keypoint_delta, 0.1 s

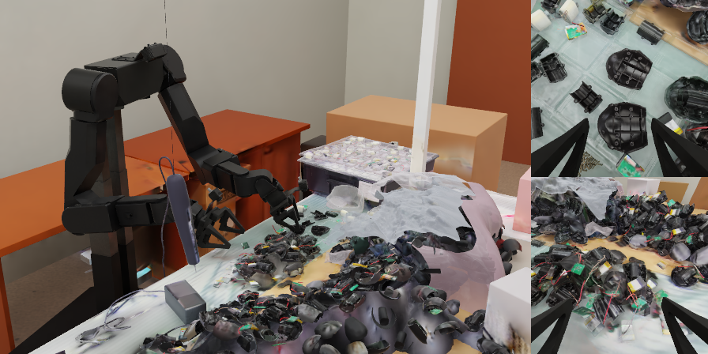R -86 719 1496, 88 35 -33, -34 -3 -94, 99. L 95 776 1714, 61 79 -3, -5 0 -100, 71. Camera 804, 0 34 94, 100 0 0

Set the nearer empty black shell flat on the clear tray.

R500500500 L498507499499500494500501503
